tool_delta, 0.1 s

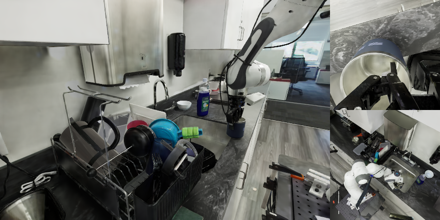R 351 364 753, 2 100 -1, -76 1 -64, 36. Camera 437, 0 34 94, 100 1 0

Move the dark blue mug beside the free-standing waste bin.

R493498498499498499501
